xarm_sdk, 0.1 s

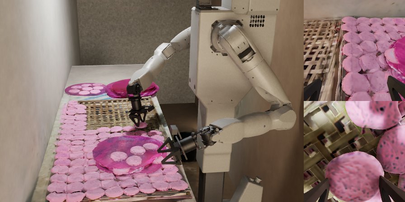R 404 -162 54, -17 11 -98, 54 84 0, 67. L 361 474 179, 92 4 -38, 4 -100 0, 89. Camera 547 1796 909, -10 -93 -34, -99 11 0
right.set_servo_cartesian([404.0, -162.2, 54.1, -179.8, -11.7, 147.5])
right.set_gripper_position(630)
left.set_servo_cartesian([361.1, 474.1, 178.6, -179.8, -67.6, 2.1])
left.set_gripper_position(842)

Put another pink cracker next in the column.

right.set_servo_cartesian([403.7, -168.0, 48.2, -180.0, -11.5, 147.4])
right.set_gripper_position(611)
left.set_servo_cartesian([361.0, 474.2, 178.6, -179.8, -67.6, 2.1])
